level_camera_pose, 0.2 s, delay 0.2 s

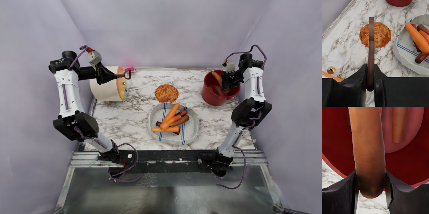R 427 670 526, -14 92 38, 95 1 32, 38. L -241 502 473, 87 26 42, 43 1 -90, 10. Camera 853, 0 87 49, 100 0 0
R607668382486592538595501532038 L440625368587526542543501410010

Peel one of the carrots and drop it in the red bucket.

R607667382486591539595500532000 L440625368587526542543502410000
